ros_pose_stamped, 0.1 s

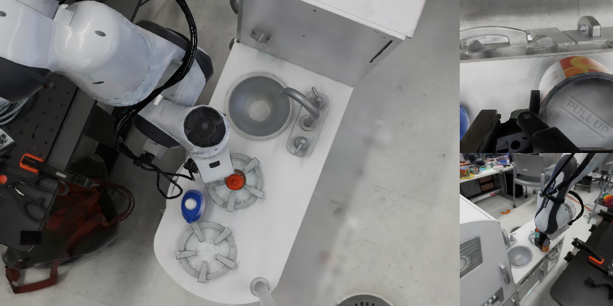R 539 61 43, -5 1 -100, 2 100 0, 64. Camera 646 -46 1311, -4 9 -100, 91 41 0
pose: {position: {x: 0.5386, y: 0.0608, z: 0.0426}, orientation: {x: -0.011, y: -1.000, z: -0.003, w: 0.027}}
gripper: {position: 0.0637}

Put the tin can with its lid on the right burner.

pose: {position: {x: 0.5342, y: 0.0510, z: 0.1031}, orientation: {x: -0.006, y: -0.999, z: 0.000, w: 0.035}}
gripper: {position: 0.0241}
